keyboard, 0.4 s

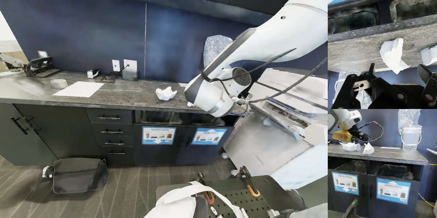R 270 270 593, 3 64 77, -99 -10 12, 88. Camera 376, 7 54 84, 99 -12 0

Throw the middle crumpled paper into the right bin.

> a9 r4 w5 e1
